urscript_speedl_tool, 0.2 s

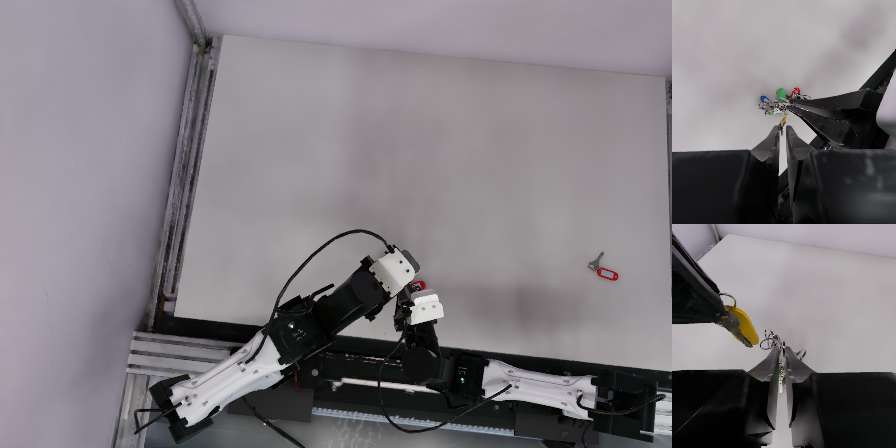R 128 1162 159, -21 12 97, 98 -1 21, 1. L 86 1087 156, 64 59 49, 61 0 -79, 3. Camera 1369, 0 97 23, 100 0 0

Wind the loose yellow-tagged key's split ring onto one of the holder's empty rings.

speedl(in_tool([0.000, 0.000, 0.000, 0.00, 0.00, 0.00]), a=5) # right
rq_move(255) # right
speedl(in_tool([0.000, 0.000, 0.000, 0.00, 0.00, 0.00]), a=5) # left
rq_move(255) # left
